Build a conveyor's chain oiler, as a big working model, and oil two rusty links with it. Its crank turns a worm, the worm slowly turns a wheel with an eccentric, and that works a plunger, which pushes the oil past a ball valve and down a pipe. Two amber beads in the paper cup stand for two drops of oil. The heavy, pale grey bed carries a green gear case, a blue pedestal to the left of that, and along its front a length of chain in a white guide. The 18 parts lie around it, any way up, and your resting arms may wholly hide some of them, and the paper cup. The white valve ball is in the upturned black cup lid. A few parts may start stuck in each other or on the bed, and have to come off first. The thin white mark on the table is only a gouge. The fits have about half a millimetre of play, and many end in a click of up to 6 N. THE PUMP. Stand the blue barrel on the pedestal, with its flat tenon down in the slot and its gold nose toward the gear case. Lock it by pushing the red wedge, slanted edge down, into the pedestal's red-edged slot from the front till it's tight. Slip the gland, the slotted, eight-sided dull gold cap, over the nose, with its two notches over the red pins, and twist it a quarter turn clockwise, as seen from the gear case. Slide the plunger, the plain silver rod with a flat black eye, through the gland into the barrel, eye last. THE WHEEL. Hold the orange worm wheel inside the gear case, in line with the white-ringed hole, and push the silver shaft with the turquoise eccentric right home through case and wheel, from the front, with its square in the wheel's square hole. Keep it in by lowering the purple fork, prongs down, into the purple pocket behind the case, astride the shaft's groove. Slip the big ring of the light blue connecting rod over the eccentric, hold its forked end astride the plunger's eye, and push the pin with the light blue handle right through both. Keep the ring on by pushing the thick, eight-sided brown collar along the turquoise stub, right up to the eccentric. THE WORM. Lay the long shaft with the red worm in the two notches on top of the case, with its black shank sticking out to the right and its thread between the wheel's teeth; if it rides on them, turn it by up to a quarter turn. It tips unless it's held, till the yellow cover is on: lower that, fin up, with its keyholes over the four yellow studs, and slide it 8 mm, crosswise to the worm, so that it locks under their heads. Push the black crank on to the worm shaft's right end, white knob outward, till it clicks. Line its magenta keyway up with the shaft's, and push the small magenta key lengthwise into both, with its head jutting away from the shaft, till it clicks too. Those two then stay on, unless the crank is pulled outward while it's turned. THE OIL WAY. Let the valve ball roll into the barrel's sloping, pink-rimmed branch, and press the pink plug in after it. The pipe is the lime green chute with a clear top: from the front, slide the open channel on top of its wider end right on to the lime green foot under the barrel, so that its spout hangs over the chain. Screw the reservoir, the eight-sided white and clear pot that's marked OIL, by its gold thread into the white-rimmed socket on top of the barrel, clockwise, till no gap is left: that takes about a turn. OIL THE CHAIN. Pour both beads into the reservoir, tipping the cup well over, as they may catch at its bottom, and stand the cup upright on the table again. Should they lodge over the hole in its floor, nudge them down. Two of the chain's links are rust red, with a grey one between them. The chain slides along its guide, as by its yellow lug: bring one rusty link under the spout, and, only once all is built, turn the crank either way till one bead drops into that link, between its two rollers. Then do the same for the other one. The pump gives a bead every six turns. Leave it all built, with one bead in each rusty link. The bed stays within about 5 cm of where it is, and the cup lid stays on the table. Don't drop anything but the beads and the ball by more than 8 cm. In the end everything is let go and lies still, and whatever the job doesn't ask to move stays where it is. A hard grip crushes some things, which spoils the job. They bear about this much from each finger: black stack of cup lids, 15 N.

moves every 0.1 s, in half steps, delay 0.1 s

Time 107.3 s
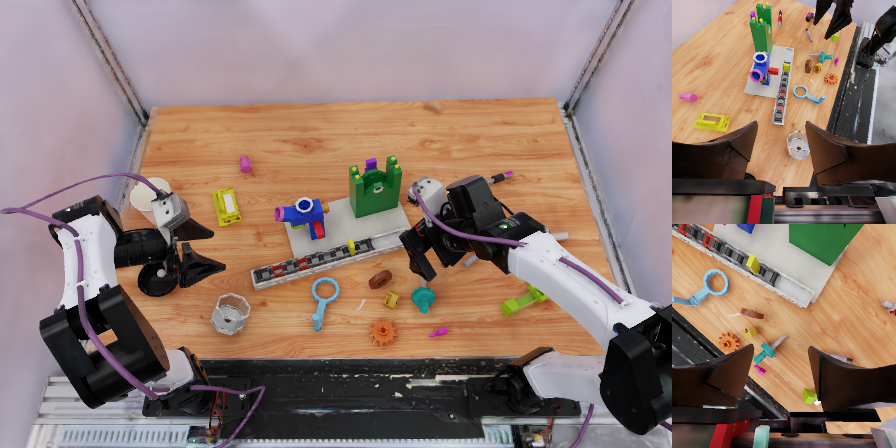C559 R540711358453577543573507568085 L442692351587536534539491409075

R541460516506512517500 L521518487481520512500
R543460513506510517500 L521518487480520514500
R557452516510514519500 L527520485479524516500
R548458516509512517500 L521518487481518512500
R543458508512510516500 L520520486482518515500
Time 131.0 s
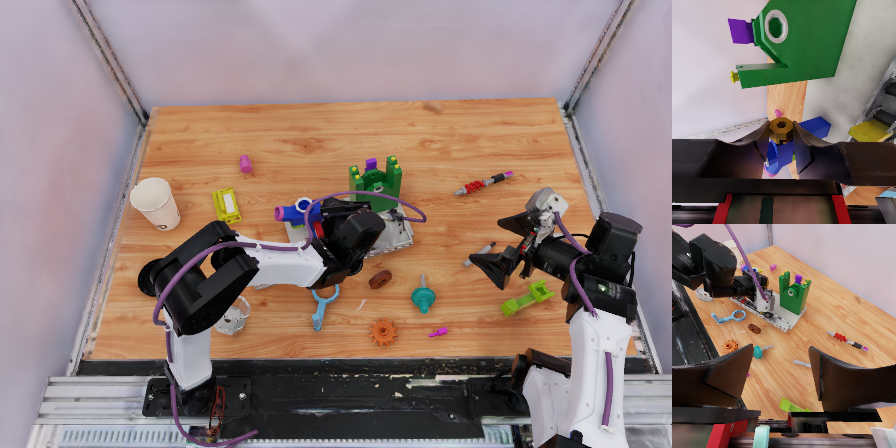C559 R560687352426521564565499576086 L492714389503543590514589457034

L498508496439500486490
L497508494437500485490
L498508492435500484490
L499508490435502484490
L499508490435502484490
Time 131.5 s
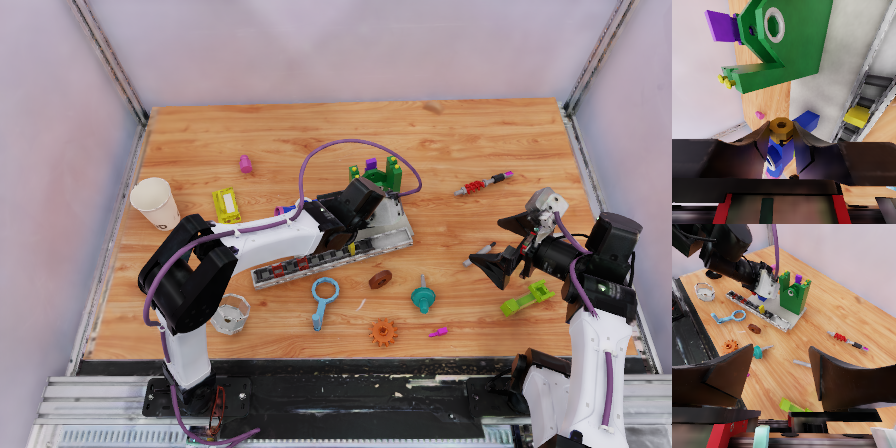C559 R560687352426521564565499576086 L492715389508569572522569432034

L499508490436502487490
L497508489435502489490
L498506487436502487490
L498506487434502486490
L499506486434502486490
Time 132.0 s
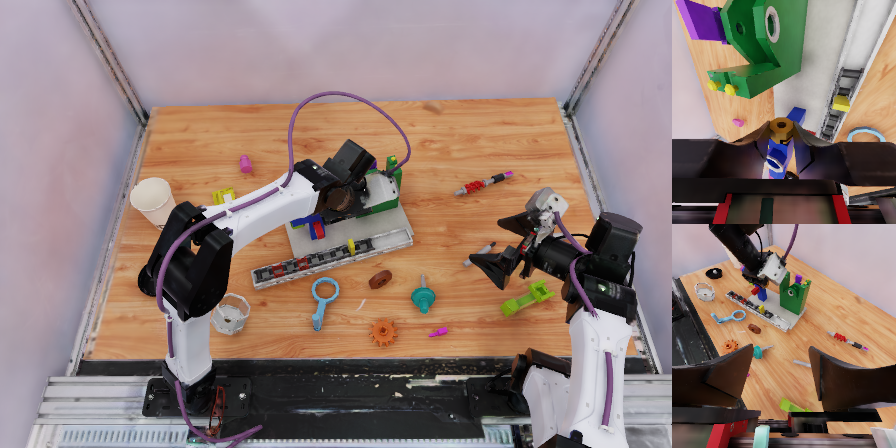C559 R560687352426521564565499576086 L492715388515587546527541413034

L499504486435502484490
L500504484435502484490
L500504484435502481490
L500502484433502480490
L500502484450504483490
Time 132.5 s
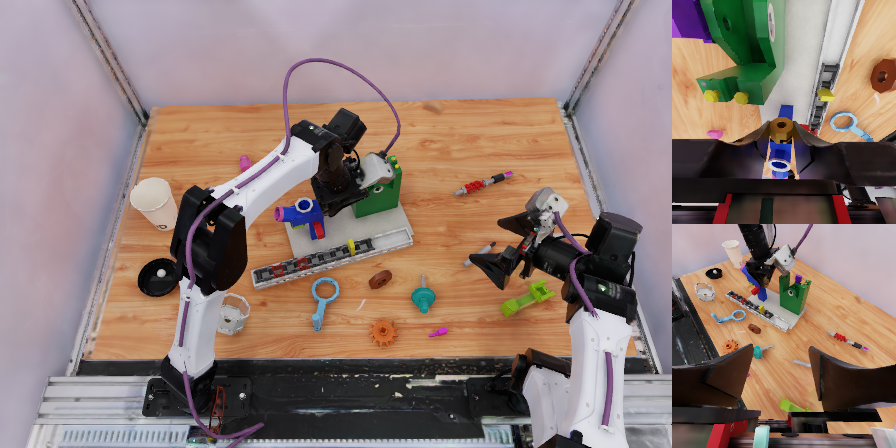C559 R560687352426521564565499576086 L492715388522596515530508405034

L500502484466504488490
L499500486478504490490
L498500487482504492490
L498500487482504492490
L498500487482504492490
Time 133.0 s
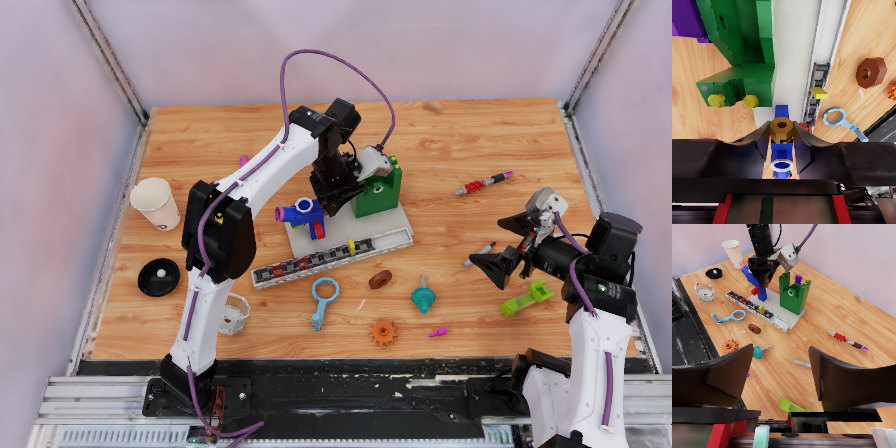C559 R560687352426521564565499576086 L492715388525597505531497405034

L499500486483504493490
L499500486485502494490
L498500487489500496490
L497500489490500497490
L497502489491500495490
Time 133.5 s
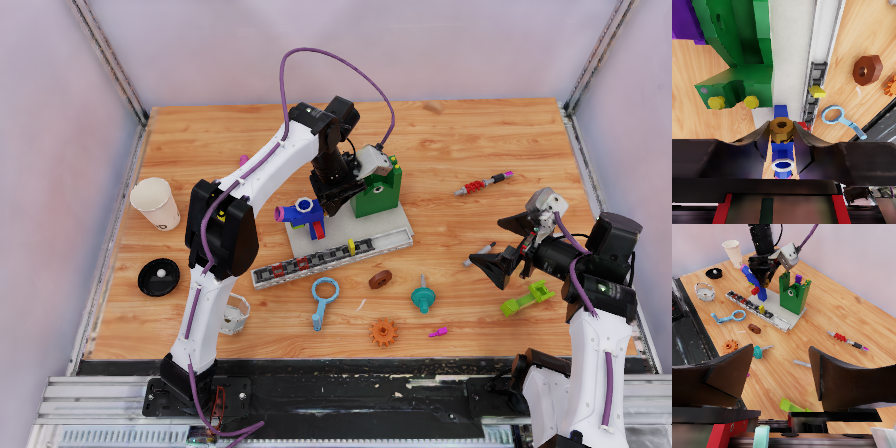C559 R560687352426521564565499576086 L492715388526597502529494404034

L499500490491500495490
L499502490491500495490
L499502490492500498490
L499502490492500498490
L499502490492498498490
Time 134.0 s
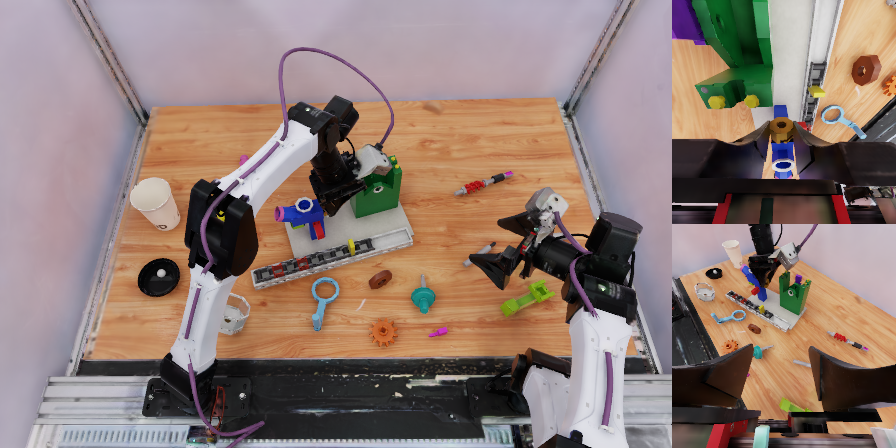C559 R560687352426521564565499576086 L492715388527596501529493404034

L498502492492498498490
L499502490493498496490
L499502490493498496490
L499502490494498499490
L497502489492498498490
L500502491496500500490
L503500495498500499490
L503500495498500499514
L504500493498500499510
L504500493497500498510
L510504487
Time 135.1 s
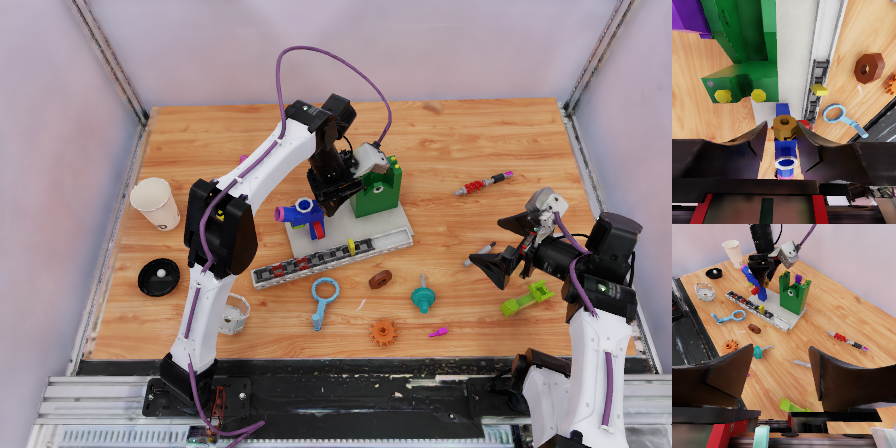C559 R560687352426521564565499576086 L491715389527596501529493405044

L514504487
L516506488
L516492488500504500500
L517478491
L515446490
L515422490
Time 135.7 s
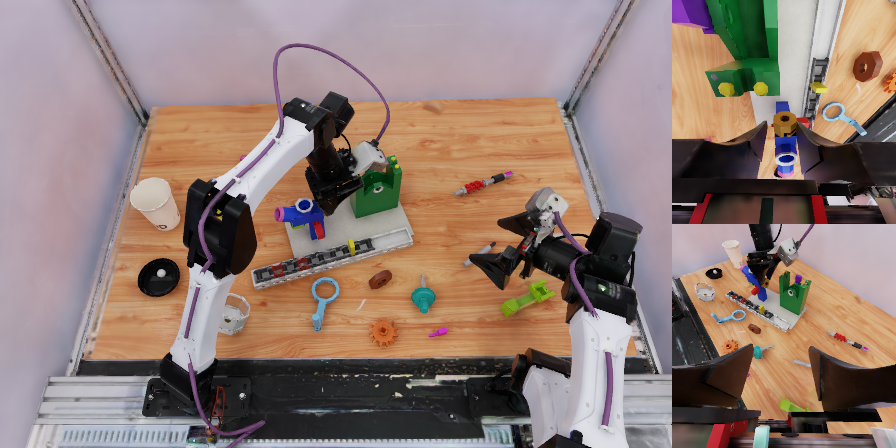C559 R560687352426521564565499576086 L490712389527596502529493405045

L515448486
L511494469485502506500
L505536459476502510500
L508544465479502509500
L512536475484502505500
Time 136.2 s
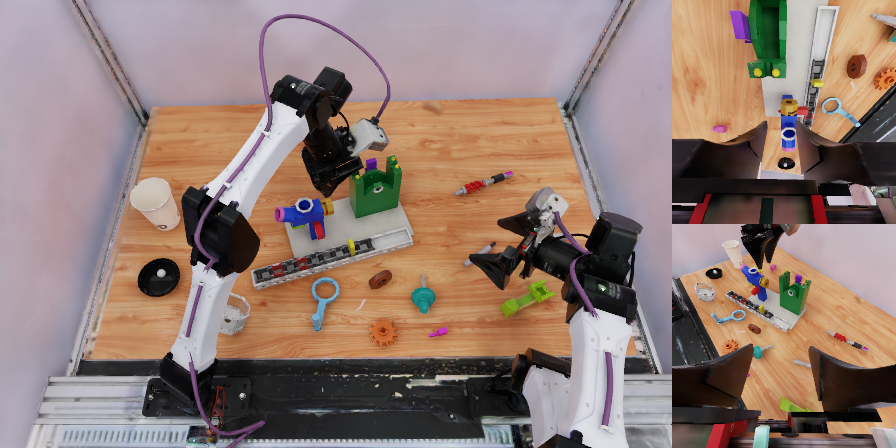C559 R560687352426521564565499576086 L490700391528596507530499404045

L516528479487502502500
L515526481488502500500
L514522483490502501500
L515512486492502498500
L509504489
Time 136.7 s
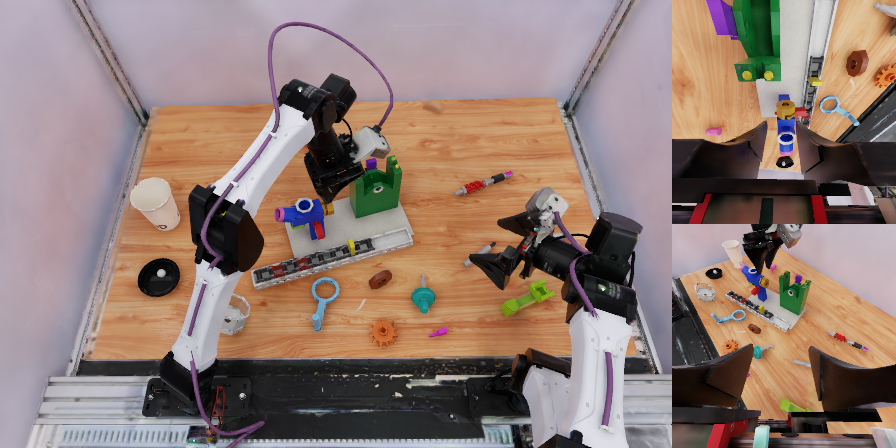C559 R560687352426521564565499576086 L491704389525597503529495404045

L506500494
hold
hold
hold
hold
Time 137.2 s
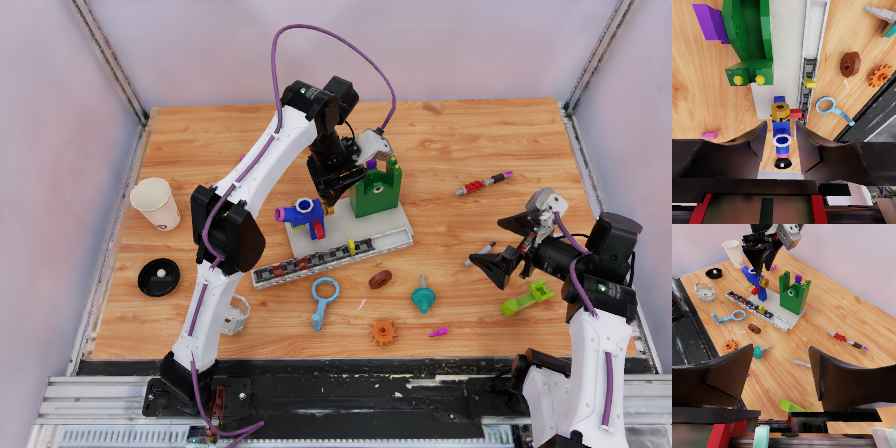C559 R560687352426521564565499576086 L492704388526596500528492404045

L498500503
L498498503
L498498503
L498498503
hold
R503504506485506506500
R507510513470512508500
R510514519458518513500
R511520522449522513500
R510524519446524513467
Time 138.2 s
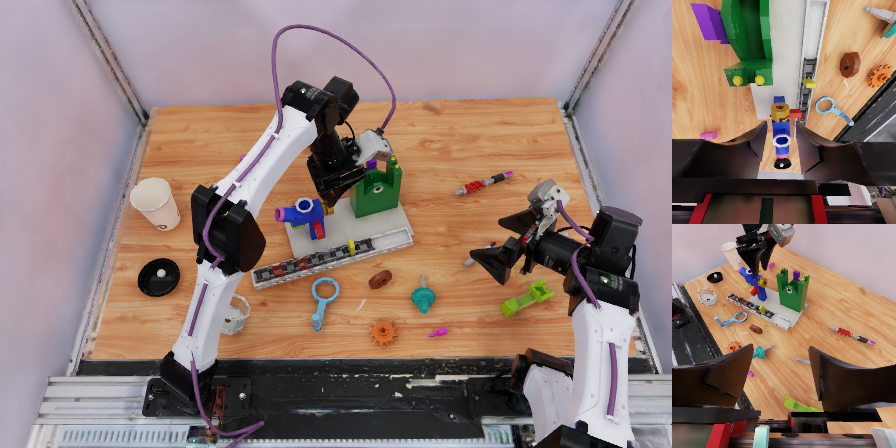C559 R561687353427525564568510573086 L492704387526596500528492404045

R510524515445526512467
R512524516446528511476
R510526515444528510500
R510526515447530509500
R510528515445530508500
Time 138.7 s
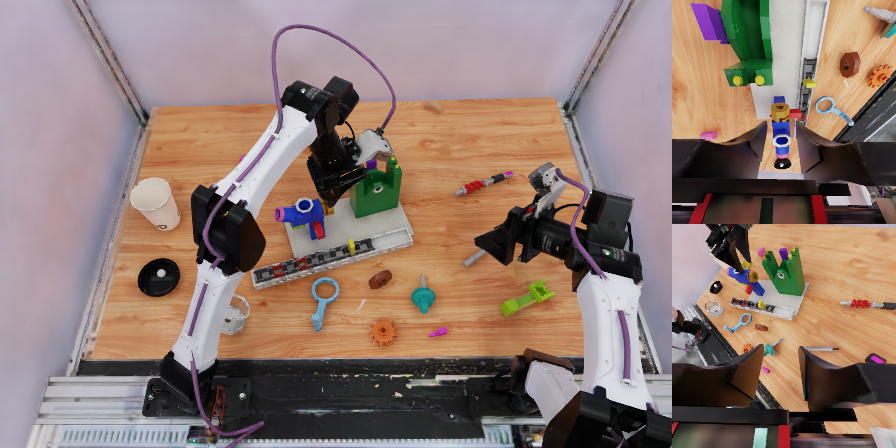C559 R563691357433539563574537556053 L492704387526596500528492404045

R511530513445532508500
R511530513446532506500
R511530513447532504500
R509530512448532503500
R509530512447534500500
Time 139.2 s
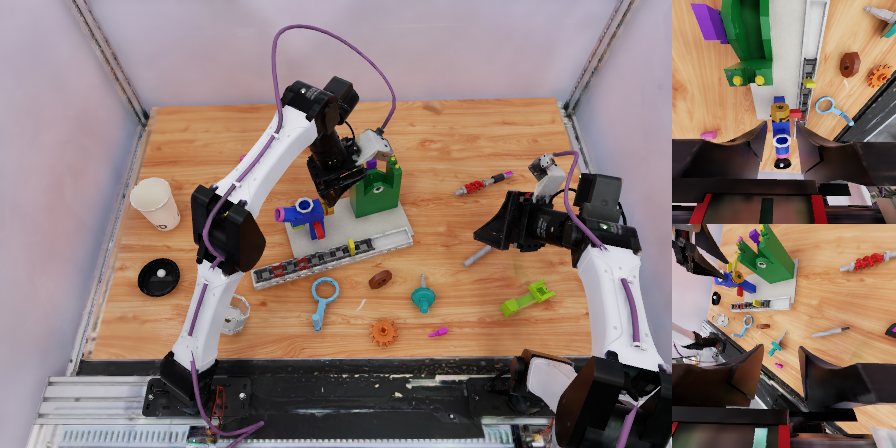C559 R564696360441555558579554529053 L492704387526596500528492404045

R510532510447534500500
R510532510448536498500
R513534510449536497500
R511536509450538495500
R513536510451538493500
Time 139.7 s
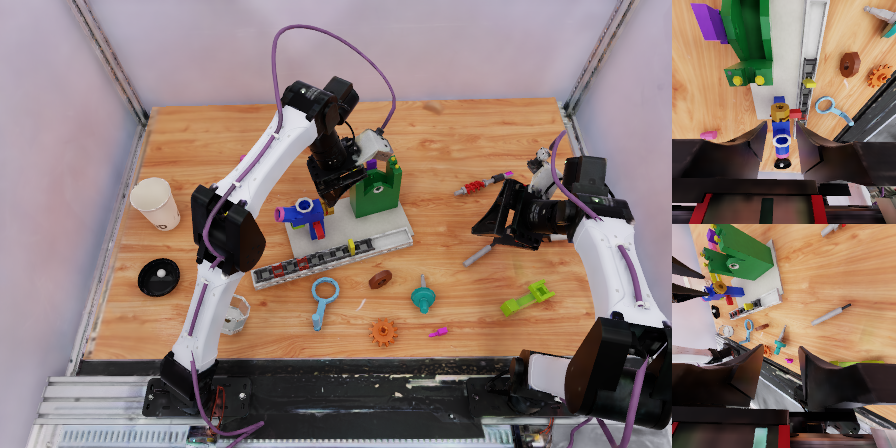C559 R566701362450571549580559496053 L492704387526596500528492404045

R513538510451538489500
R514538508452538487500
R514538508453540485500
R515540506454540483500
R518542505454542481500
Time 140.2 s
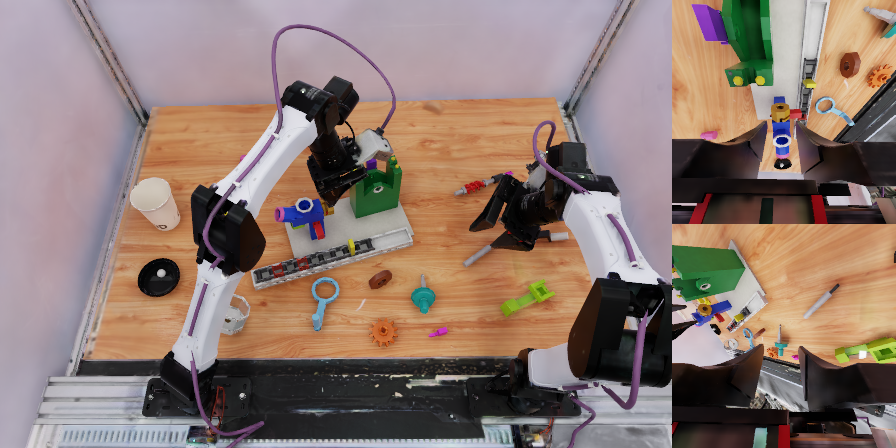C559 R567708365462585536579551465053 L492704388527596500528492404045

R518544505454542479500
R519548504456542475500
R520548502457542474500
R521552503459542470500
R522552501461540467500
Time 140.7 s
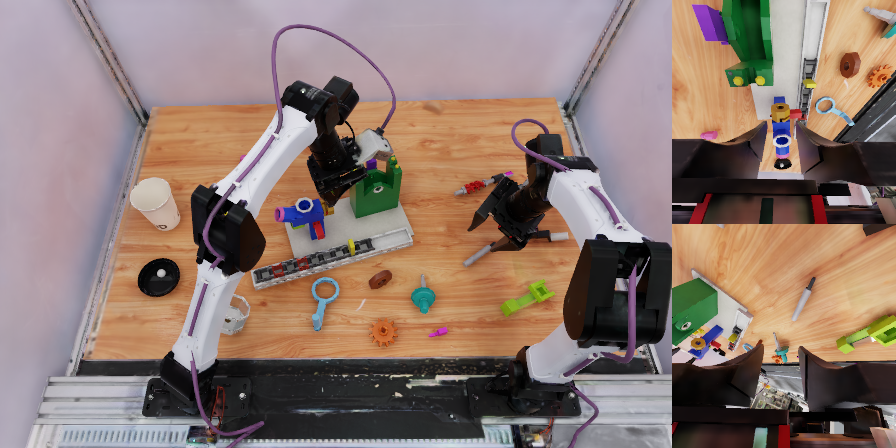C559 R569716367477595520572531437053 L492704388527596500528492404045

R520540497470532472500
R517536494477524476500
R517530494484520479500
R515528494486516480500
R512528495488512481500
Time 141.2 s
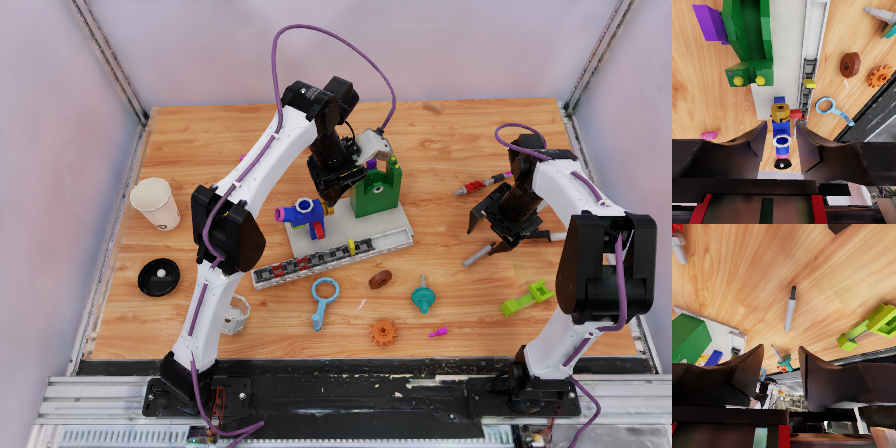C559 R570723369489599509563514423053 L492704388527596500528492404045

R512526495489510482500
R511524497491508483500
R513522498491508483500
R511524497490508485500
R511518497493506487500
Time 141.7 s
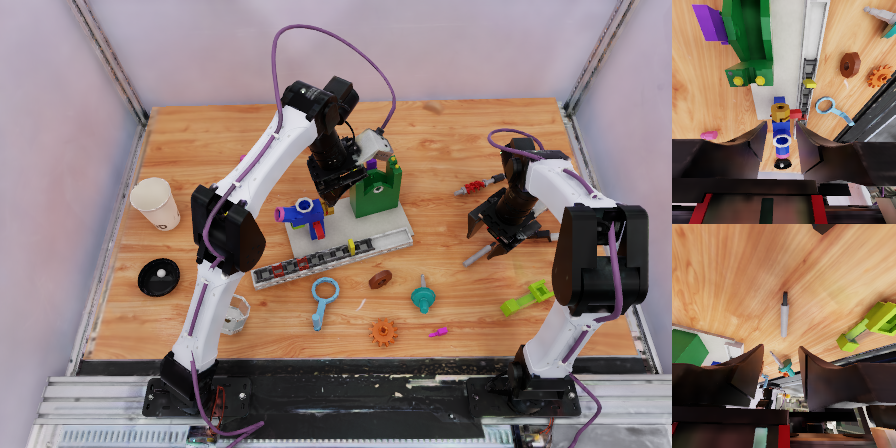C559 R571727368494600504559506419053 L492704388527596500528492404045

R510512499495504488500
R508506498497502489500
R508504498497500489500
R506504497499500490500
R506504497498498492500
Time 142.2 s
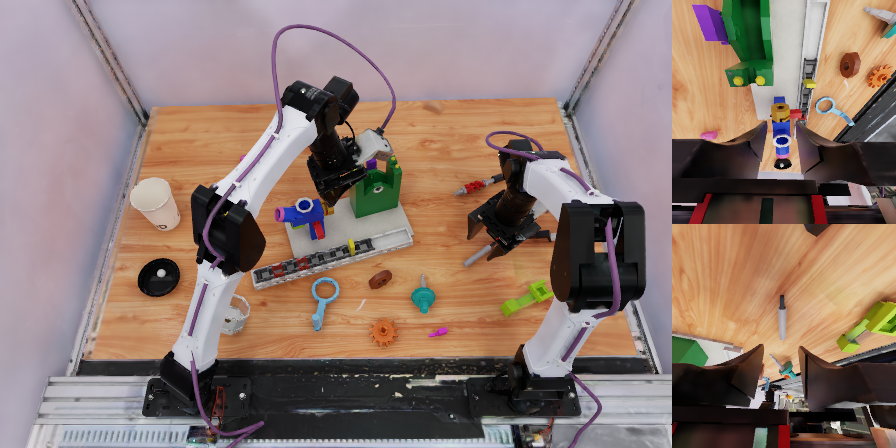C559 R571728368496600502557504418053 L492704388527596500528492404045

R505504498498500492500
R505504498
R504502500
hold
hold
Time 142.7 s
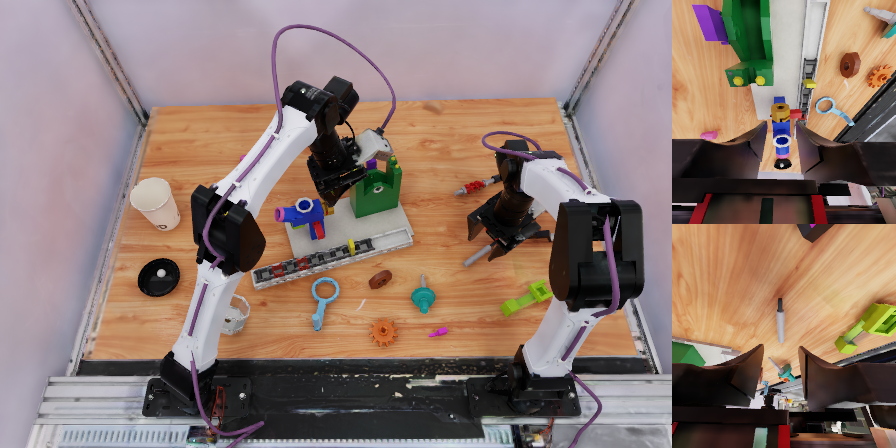C559 R572729368500600502557501418053 L492704388527596500528492404045

hold
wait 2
R509500508488498509500
R519500515480498514500
R524500518475498520500
R521500500479498518500
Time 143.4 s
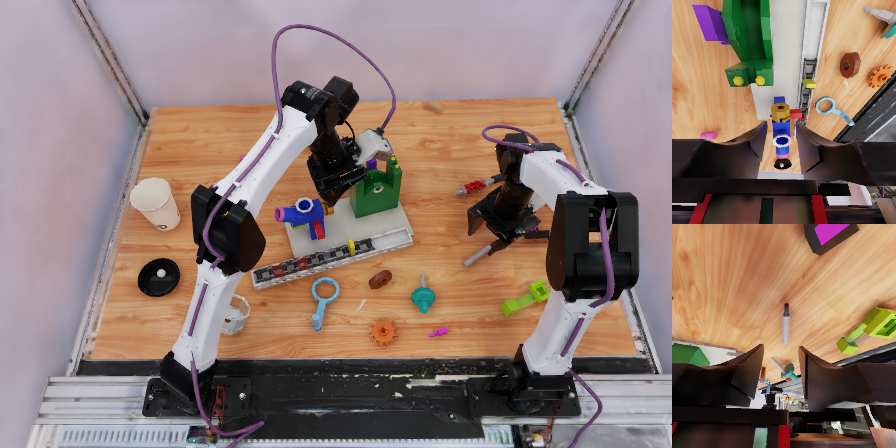C559 R573729373499600499557500418053 L492704388527596500528492404045

R513496485479496518500
R508492482480496519500
R509492489482496520500
R510496490482496520500
R514498487480498519500
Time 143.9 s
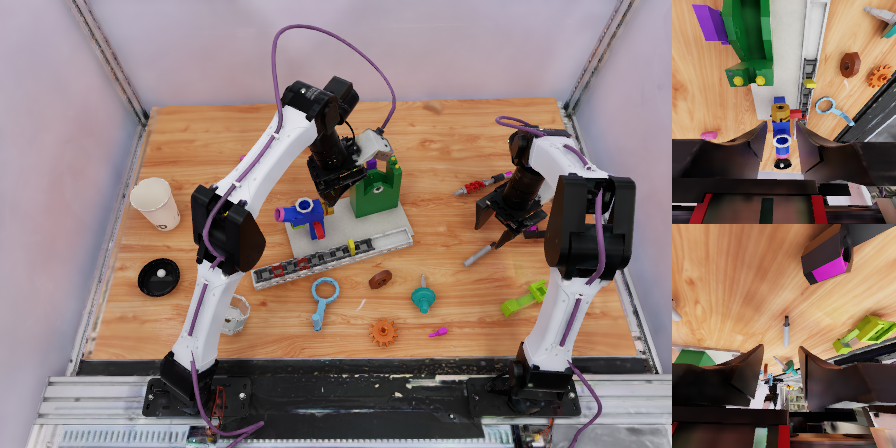C559 R577729375492599490557496418053 L492704388526596500528492404045

R511496488481498521500
R506494485483498518500
R502494480487498515500
R497490477491496511500
R495490481494496510500
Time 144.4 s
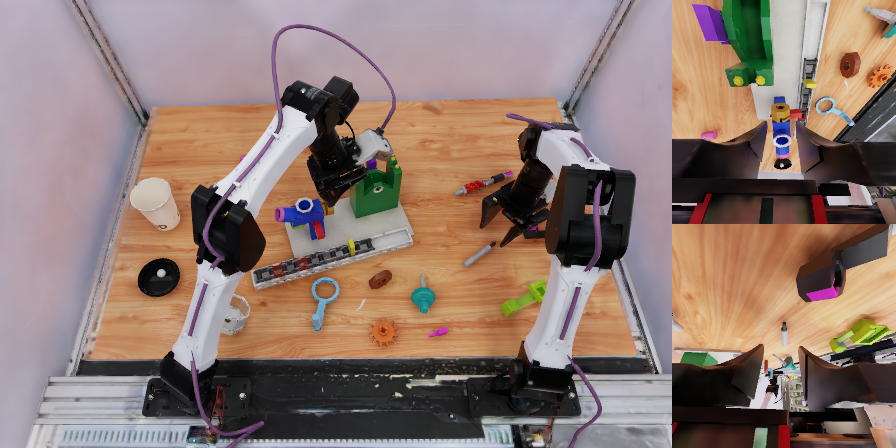C559 R580730376487598483557493418053 L492704388526596500528492404045

R495492484495498509500
R496492486495498509500
R498494487496498507500
R499494490497500505500
R500496496
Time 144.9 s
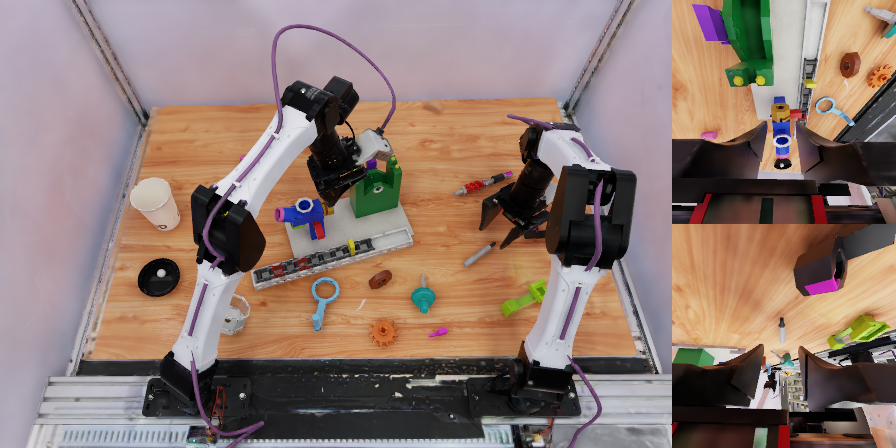C559 R579729374484597481558493419053 L492704388526596500528492404045

hold
hold
hold
hold
R498514496505500503478
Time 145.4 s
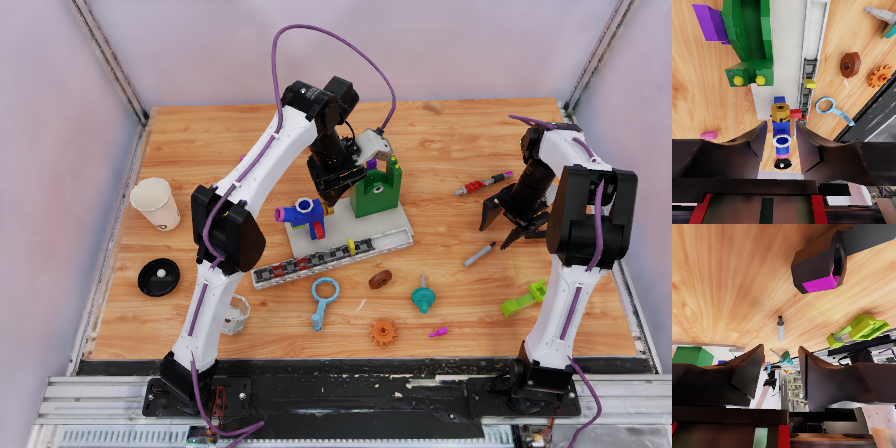C559 R579729374483596480558493419053 L492704388526596500528492404045

R496526495510500506478
R494534494514502508484
R493532496513500505500
R496520507514500503500
R496514511513500501500
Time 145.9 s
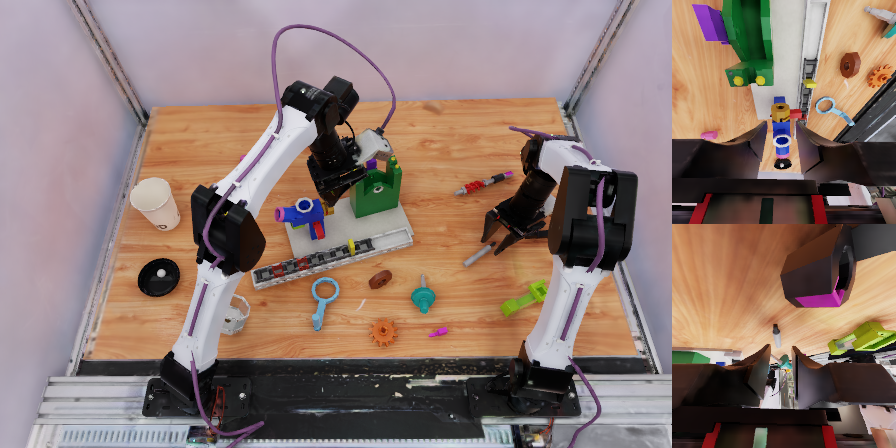C559 R578734371479596480557496418032 L492704388526596500528492404045

R495516509512500500500
R496518502509500500500
R495518502507500499500
R495514502507500499500
R495510502
